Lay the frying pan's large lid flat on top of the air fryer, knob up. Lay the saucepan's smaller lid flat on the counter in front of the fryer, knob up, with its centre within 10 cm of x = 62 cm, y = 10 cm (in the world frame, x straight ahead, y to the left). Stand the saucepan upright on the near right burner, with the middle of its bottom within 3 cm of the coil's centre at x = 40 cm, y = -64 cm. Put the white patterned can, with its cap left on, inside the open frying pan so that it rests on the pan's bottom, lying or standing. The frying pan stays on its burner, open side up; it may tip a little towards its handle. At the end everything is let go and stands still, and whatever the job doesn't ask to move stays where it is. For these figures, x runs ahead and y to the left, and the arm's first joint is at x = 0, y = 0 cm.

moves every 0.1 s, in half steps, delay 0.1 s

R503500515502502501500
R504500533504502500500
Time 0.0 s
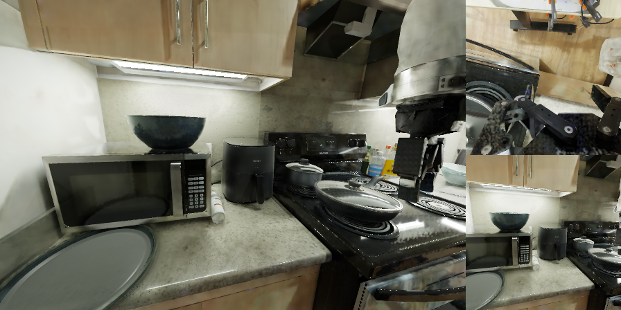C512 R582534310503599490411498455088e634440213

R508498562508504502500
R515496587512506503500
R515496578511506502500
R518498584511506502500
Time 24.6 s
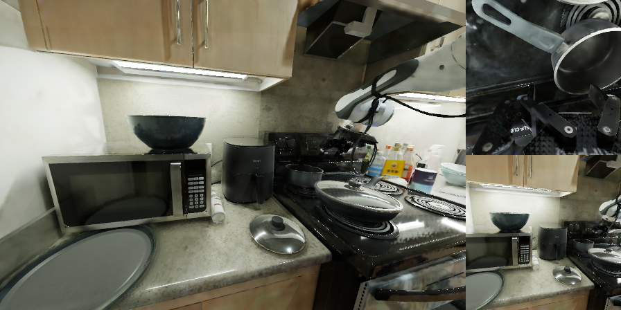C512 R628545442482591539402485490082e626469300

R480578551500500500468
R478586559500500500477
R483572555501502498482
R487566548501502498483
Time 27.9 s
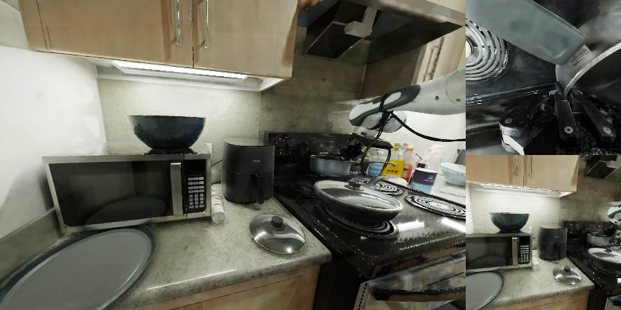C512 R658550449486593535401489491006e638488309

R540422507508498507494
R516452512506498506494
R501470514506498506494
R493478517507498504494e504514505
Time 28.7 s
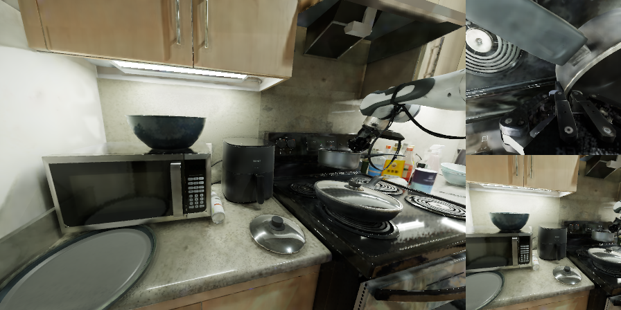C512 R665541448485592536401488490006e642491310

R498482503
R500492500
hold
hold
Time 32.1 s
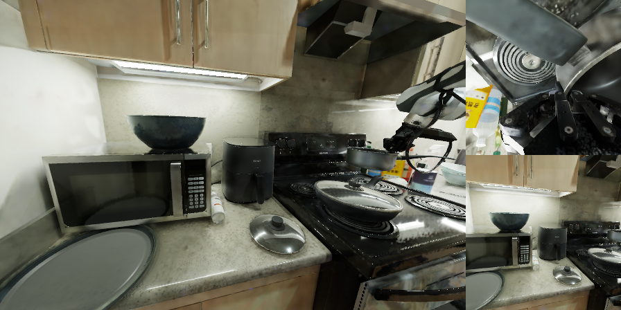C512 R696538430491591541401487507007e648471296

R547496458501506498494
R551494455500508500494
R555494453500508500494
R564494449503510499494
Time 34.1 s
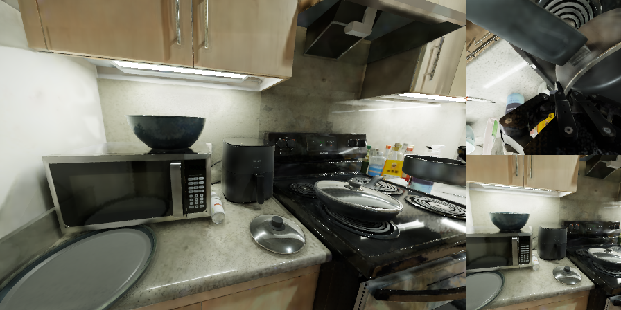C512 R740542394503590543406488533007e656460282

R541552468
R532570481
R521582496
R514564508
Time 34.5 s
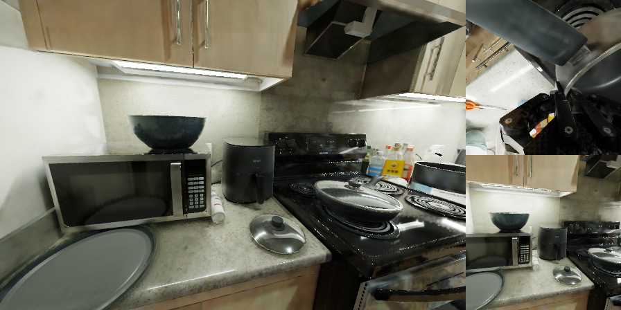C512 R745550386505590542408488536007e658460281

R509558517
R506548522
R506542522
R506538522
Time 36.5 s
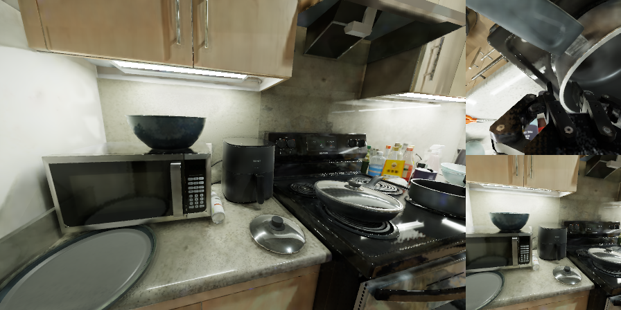C512 R746567387506590544408488537038e662466285

R501516505
R502516504
R504516505
R505512503
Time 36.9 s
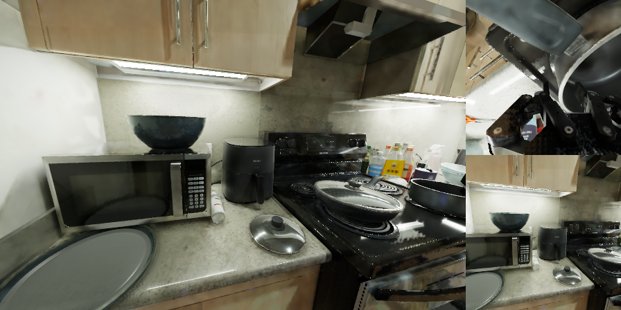C512 R746568388506590544407488536044e662467285

R505508503
R505504503
hold
hold
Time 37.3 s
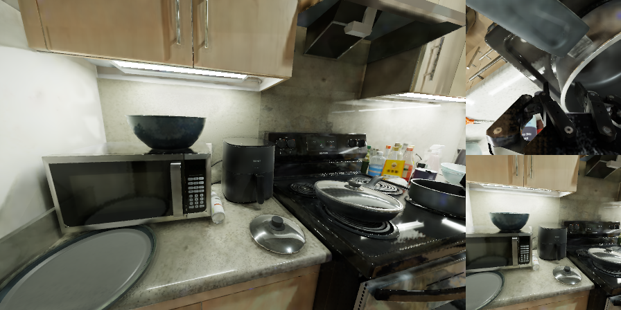C512 R747569388506590544407489536044e663468286

hold
R498498496
R498500496
R498500496
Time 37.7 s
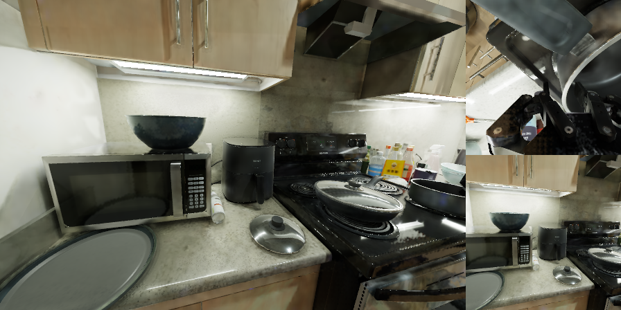C512 R747569388506590544407489535044e663468286

R497500498
R497500498
R497500498
R497500498
R497486498
R498474496
R495436497
R493402496
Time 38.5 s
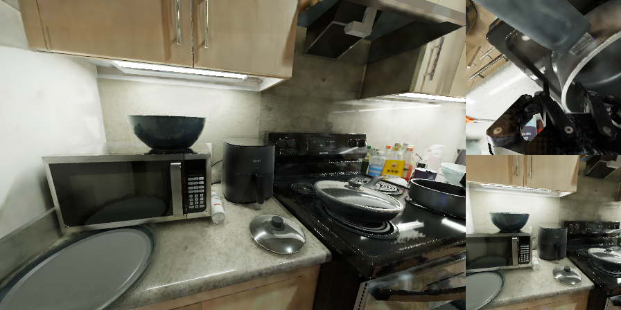C512 R747568389506590543407489535044e662467285

R461380492504494500500
R432376486507488500500
R405410480507484500507
R386446474507480500507
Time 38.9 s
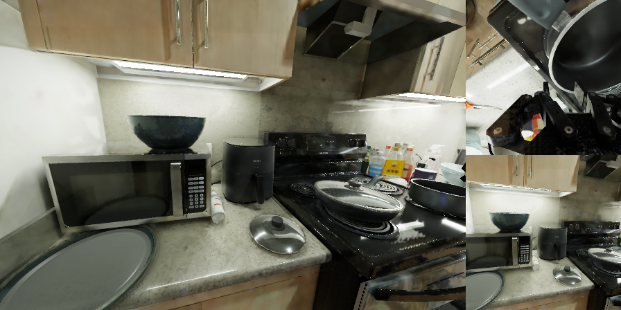C512 R744552390505589546406488532044e659462282

R377476469508478498507
R408492472507484500500
R412492473511484497500
R412490473512484495500
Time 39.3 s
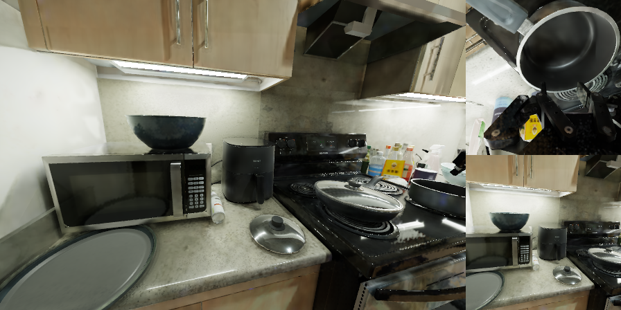C512 R729547389499588548403487523051e653454276

R402488474515482495500
R423486477512488495500
R420484475512486495508
R415484475512486495508
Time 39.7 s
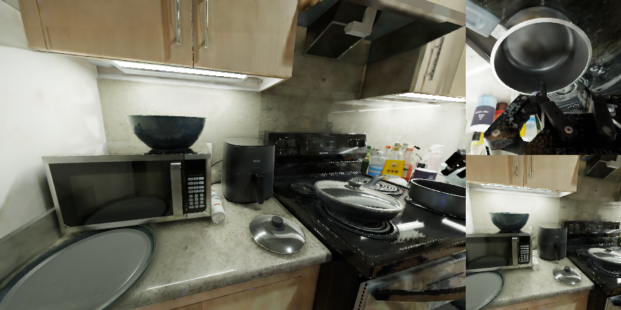C512 R718547388495586551402487513052e648450272

R406484476515484495507
R428488477512488495500
R425486473512488495500
R421486473513486494500
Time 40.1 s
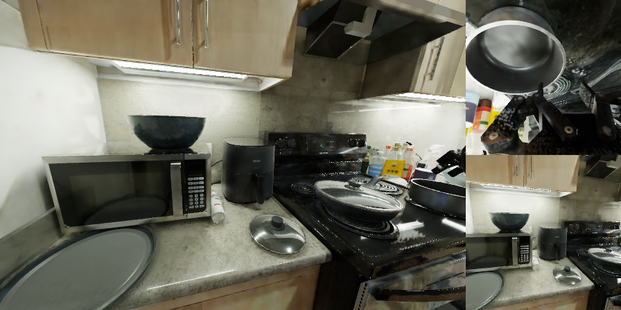C512 R706546387491584554401486504059e644446267

R409484473515484495500
R430486478513490494500
R426486476513490494508
R423486474513488494508
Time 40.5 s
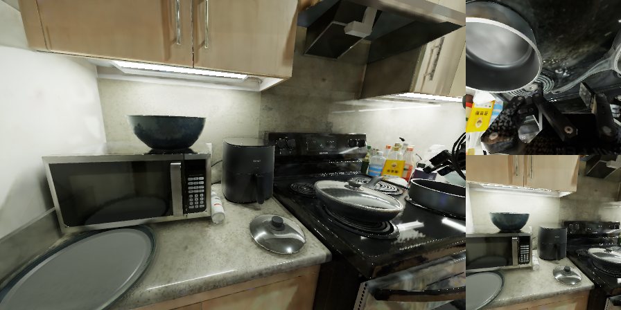C512 R694544386486581557401487495060e640443263

R411486474513486494506
R433488476511490493500
R431486476511490493500
R426486476513488494500
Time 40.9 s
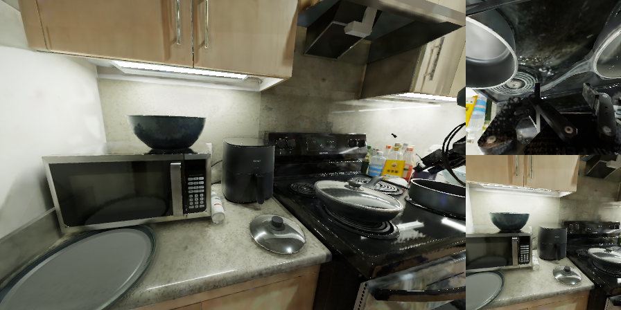C512 R682543384482579559402488487068e635441260

R415486475515486495500
R435488477512490495500
R433488476511490493508
R429486475513488494508
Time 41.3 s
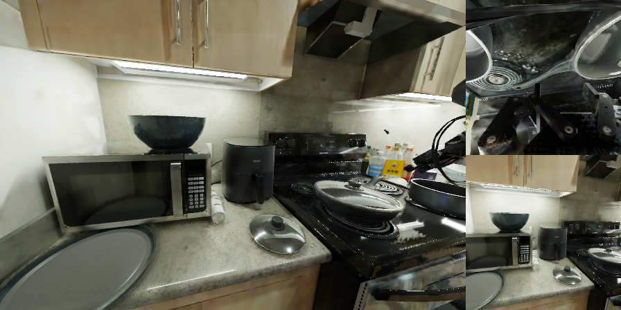C512 R670542383478577560403489478068e631440256

R415486475515486495506
R437488478512490495500
R433488476512490495500
R428486477513488494500
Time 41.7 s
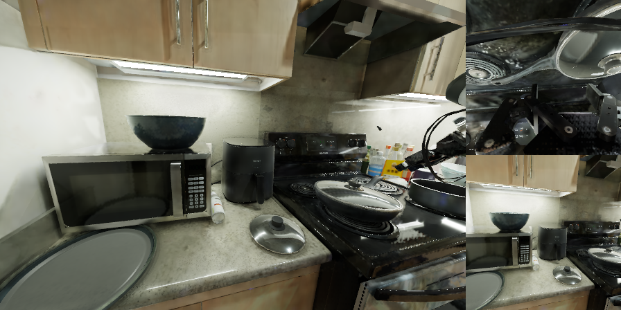C512 R659541382473574561405490470076e627438253

R414486476515486495500
R437486478512490495500
R435486477512490495508
R431486476512488495508
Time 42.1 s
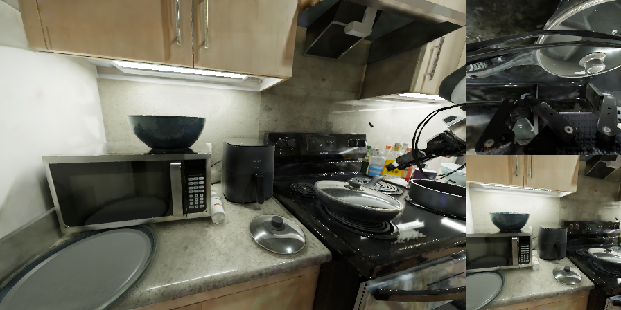C512 R647540381469572562408493462076e624438249

R423486477514488496507
R437488478512490495500
R446488478512492495500
R456488480509494496500
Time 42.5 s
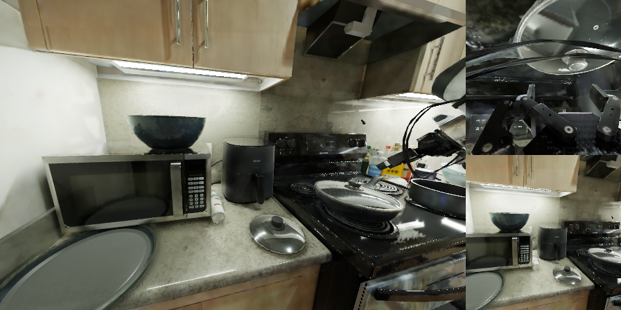C512 R636539380464570562411495455084e622437246

R462490483509494496500
R466490483509496496500
R472490484508496498500
R483492486508500498500
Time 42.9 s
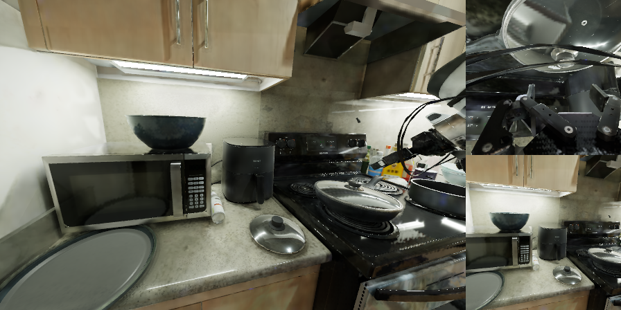C512 R630538379462569562413497450084e620437244

R487492486508500498500
R487492486508500498500
R485492487508500498500
R482492487507500500500
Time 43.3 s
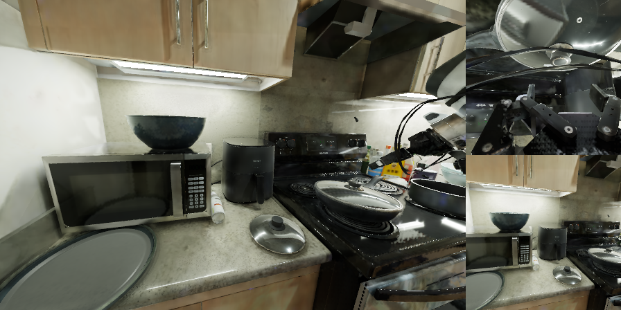C512 R627538379461568562414498448084e619437244

R483492486507500500500
R489494487505500499500
R495494488505502499500
R500494488505502499500
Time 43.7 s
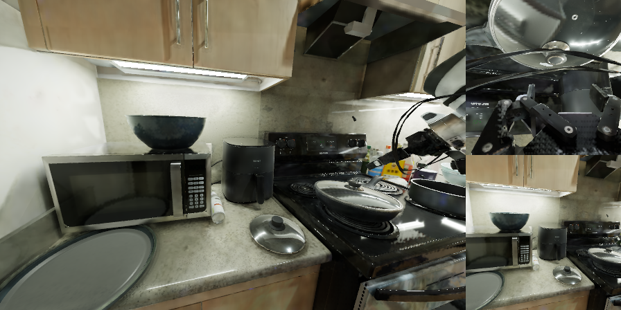C512 R624538378460568562415498447084e619437243

R500494488505502499500
R502494489505504499500
R503494488505504499500
R502494489505504499500
R505496491
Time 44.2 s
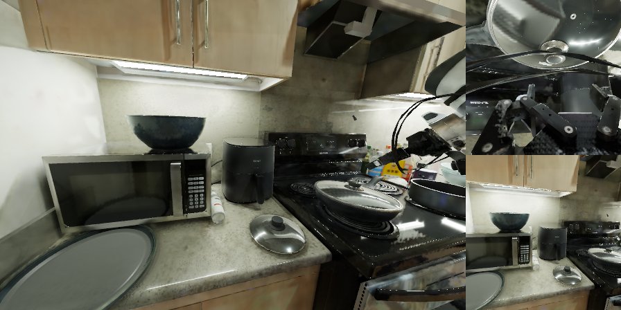C512 R624537378460567563415499447084e619437242

R505498496
R505500499
R503500502
hold
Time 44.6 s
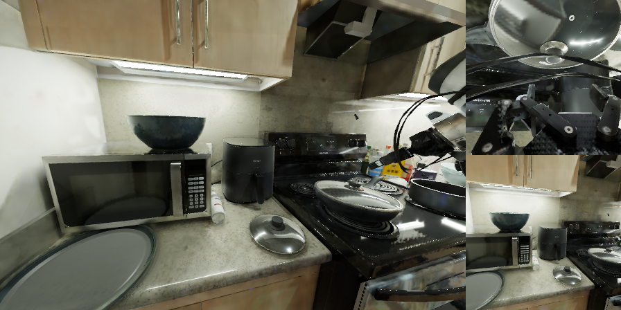C512 R624537376461566564414500448084e618437240

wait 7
R498512511
R495520518
R489544535
R485564551
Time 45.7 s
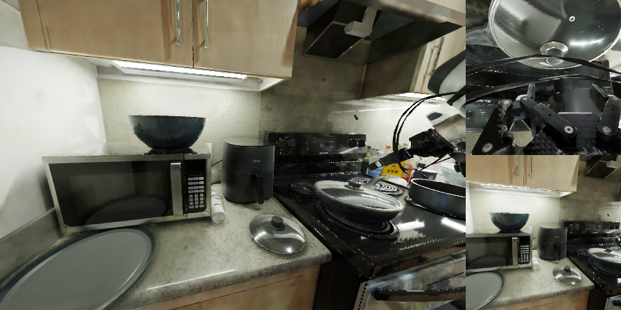C512 R624538377462566564414500449084e618437242

R485564554
R485574558
R486578561498502499500
R489560551
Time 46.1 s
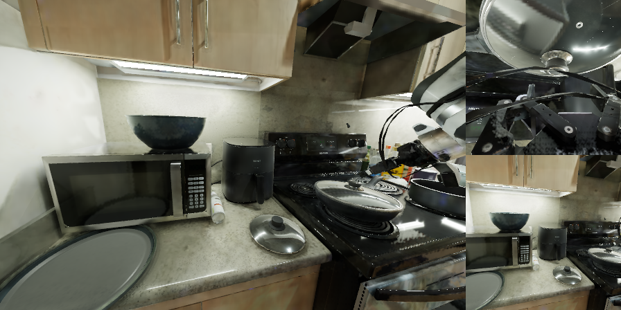C512 R622547381462566564414500449084e621438251

R490552542
R492540534
R496526528
R497516521
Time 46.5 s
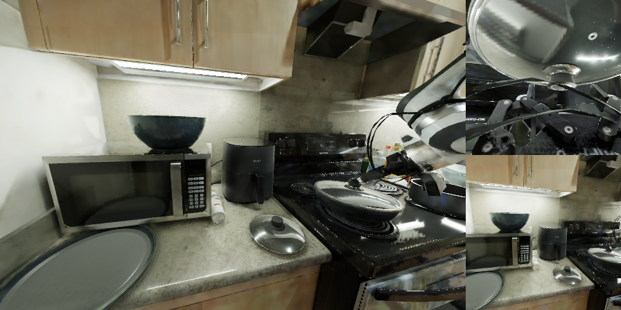C512 R620555385463567564414500449084e624440260

R499508518
R497504517
R497502514
R497502514
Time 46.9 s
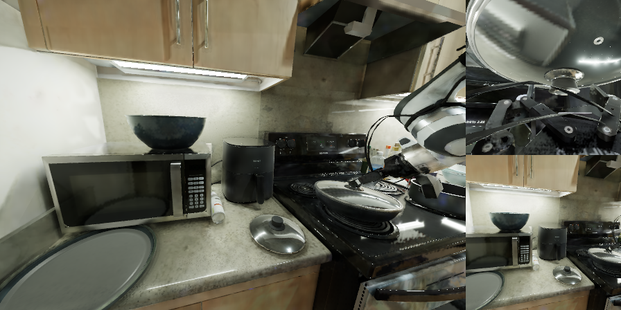C512 R620557386463567564414500449084e625441262

R497504514502500501460
R497504514502500501460
R497504512502500501460
R497502510502500501460
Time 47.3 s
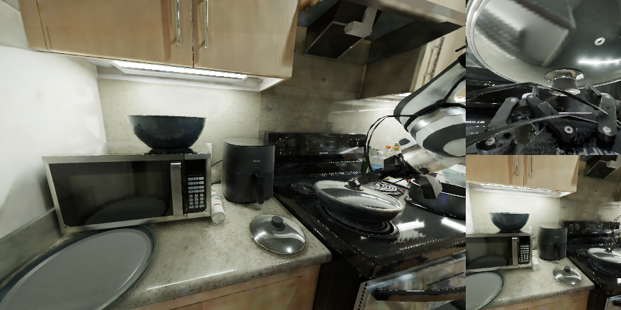C512 R620557387463567564414500449068e625441262

R497502510502500501460
R498500508502500501460
R499500506500500500460
R499500506500500500460
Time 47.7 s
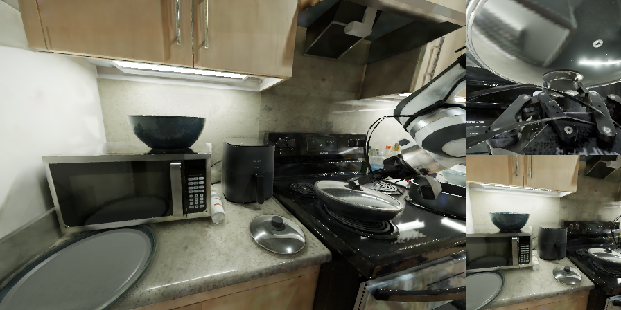C512 R620558387463567564414500449047e625441262

R499488506499500502460
R499476506
R494442506
R492408507
R480378511
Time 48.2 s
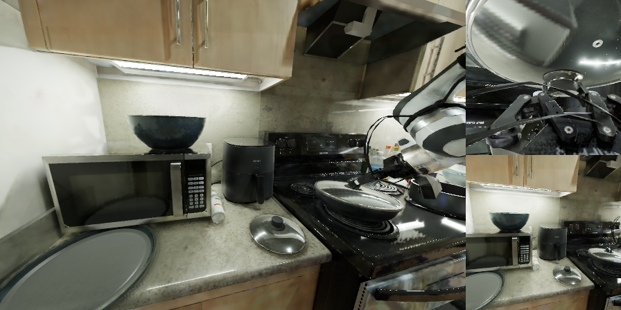C512 R620557387462568563414500449047e624441261

R468356512
R465370510
R467392504
R479428500
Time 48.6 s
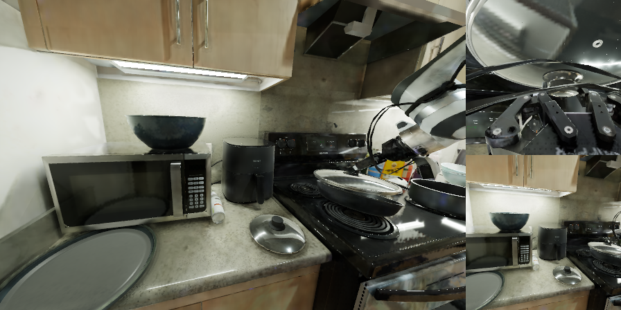C512 R617543389463567564414500449047e622439255

R489456496
R494472494
R496476495
R496474495
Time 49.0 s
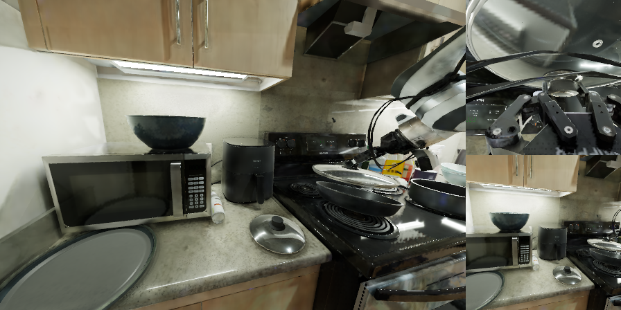C512 R616538389463567564414500450047e620438252

R495472497
R495474497
R495478497
R498486496
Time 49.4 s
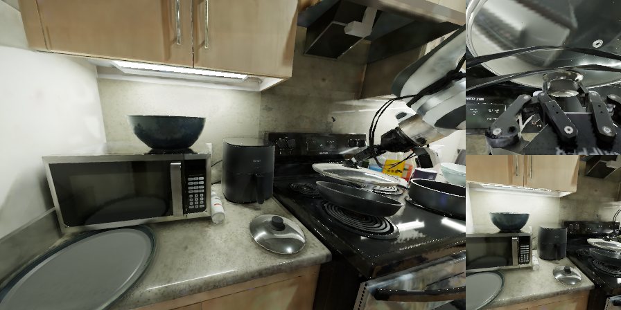C512 R615536389463567564414500450047e620438251

R500496496
R502504497
R503506499
R502504501
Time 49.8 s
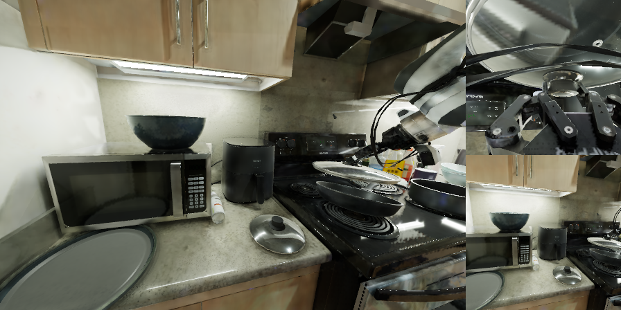C512 R615535388462567564414499450047e620438249

hold
hold
R498500503
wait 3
R501500503
R490494506501498498490
R478488506
R447468509503494499490
R420448514503492499490
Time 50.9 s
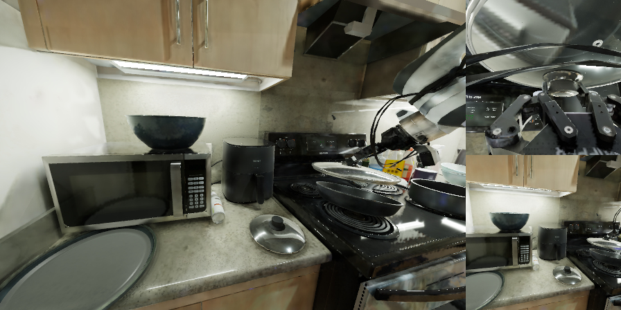C512 R613535388461567563414500448047e619438249

R392428516504490500490
R375414516504490500490
R370410518504490500490
R372412519505490499490
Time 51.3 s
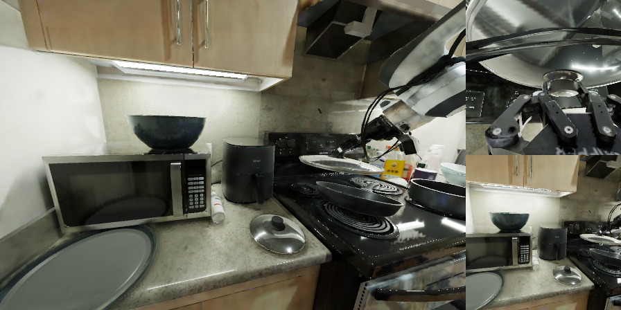C512 R598526390457567561418500442047e617437247

R389424524505494499490
R405438529505496499490
R417448536
R446466534
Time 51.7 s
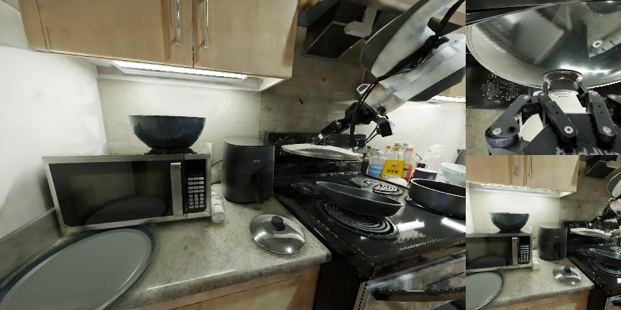C512 R579515391454566559422502437047e615437244

R445472544503502502490
R439476555505502503490
R428474565506502501490
R440480560505502503490
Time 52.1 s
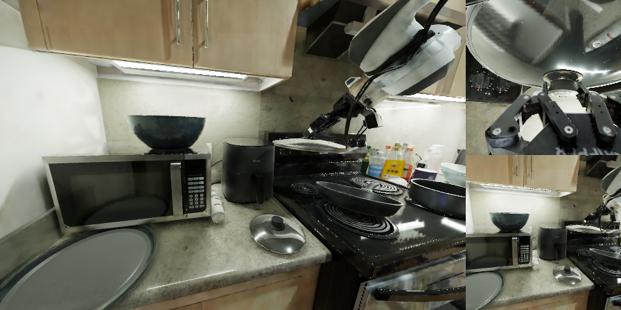C512 R570511393454566559423503436047e614438246

R436482567505502503490
R434484575505504503490
R428484585505504503490
R439488574506504506490
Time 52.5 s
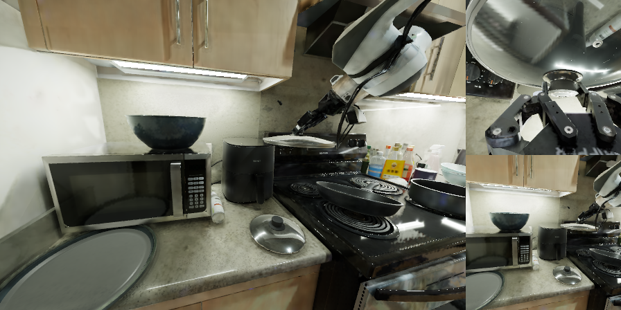C512 R561508399454567559424504436047e614439253

R438492580506504506490
R437494586506506506490
R432494595507506504490
R442496582506506506490
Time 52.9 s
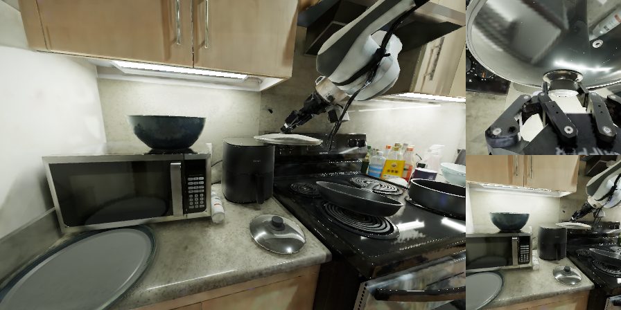C512 R553507406455567559423505436047e615441262

R441498586506506506490
R439500590506506506490
R430498598507506504490
R441500584509506505490
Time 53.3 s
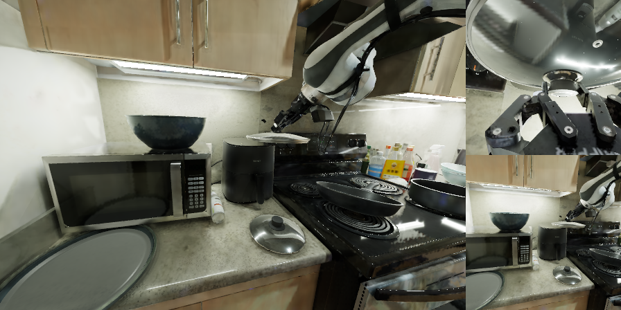C512 R546507415456566560422505438047e614445271

R435502585507504504490
R433504588507504504490
R426502596507506504490
R438504580505504503490
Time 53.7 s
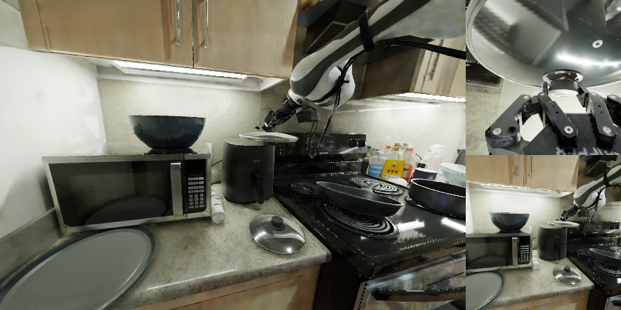C512 R538507424457565563420506440047e610450279

R433508581505502503490
R429508584
R426508589503502502490
R435508578
